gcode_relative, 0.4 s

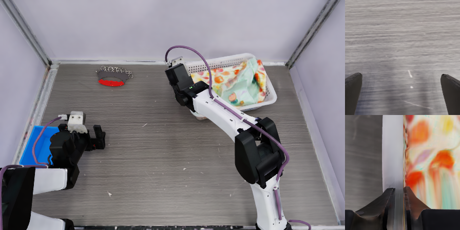R 506 -75 101, 72 -7 -69, 21 -92 32, 10. L 365 296 42, 91 -8 -40, -6 -100 6, 89. Camera -11 -2 841, 49 -1 -87, 0 -100 1

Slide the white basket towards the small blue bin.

T1 G91 G1 X-66.4 Y38.0 Z1.2 A0.3 B-0.1 C13.1 S0.0
